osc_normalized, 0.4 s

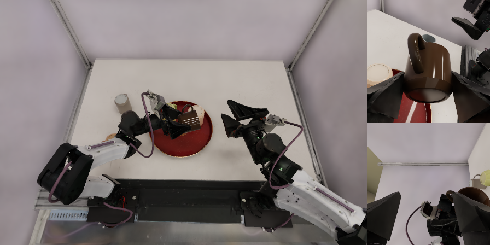R 235 -128 314, 94 32 7, 5 8 -100, 87. L 246 22 225, 32 -94 8, -91 -29 29, 73. Camera -181 16 939, 50 1 -86, 2 -100 0

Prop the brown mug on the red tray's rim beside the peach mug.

[0.153, -0.213, -0.129, -0.131, 0.180, -0.173, -1.00, 0.012, -0.041, -0.030, 0.236, -0.023, 0.029, -0.14]
